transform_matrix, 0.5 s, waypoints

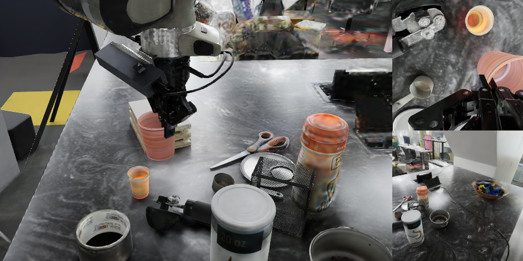R 442 326 118, -2 9 -100, -47 88 10, 4. Camera 353 -280 494, 20 83 -52, 97 -23 0
matrix: -0.883 -0.469 -0.025 0.442 -0.470 0.878 0.095 0.326 -0.023 0.095 -0.995 0.118; gripper: 0.004

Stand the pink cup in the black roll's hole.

matrix: -0.879 -0.474 -0.059 0.412 -0.477 0.872 0.107 0.265 0.000 0.123 -0.992 0.164; gripper: 0.000
